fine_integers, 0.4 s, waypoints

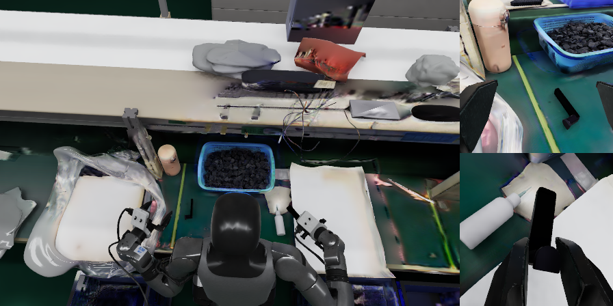R 178 -234 96, 64 42 -64, 73 -61 32, 22. L 160 270 159, 89 -38 -26, -37 -92 7, 82. Camera -145 21 1074, 51 2 -86, 7 -100 2
17807,-23374,9625,-24380,-13634,-12988,2160,16038,27036,15890,22603,-3805,17034,8180

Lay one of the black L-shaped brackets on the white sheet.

19807,-30256,9790,-27166,-10417,-13655,0,16043,27017,15917,22589,-3821,17043,8180
